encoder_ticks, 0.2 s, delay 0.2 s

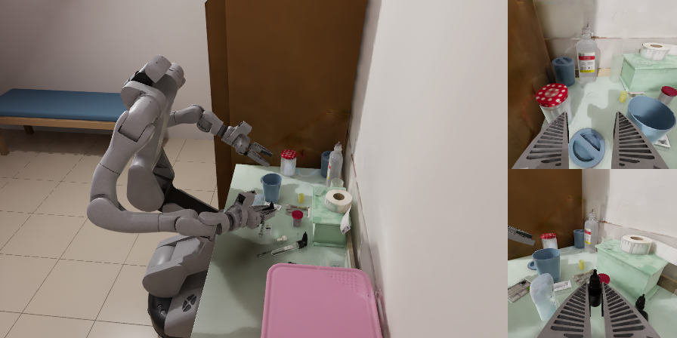R joints -103 -36 17 -121 22 -14 48, 441 -157 143, 59 73 -36, 79 -62 4, 20. L joints 121 3 -1 -160 -2 50 -2, 401 212 139, 85 -6 -53, -7 -100 0, 82. Camera 490 -1305 1122, -8 82 -56, 99 10 0
874,1638,2237,671,2297,1889,2592,20,3422,2084,2032,231,2022,2622,2022,82

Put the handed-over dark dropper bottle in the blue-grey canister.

925,1629,2178,656,2276,1857,2565,9,3400,2113,2047,159,2022,2695,2010,69
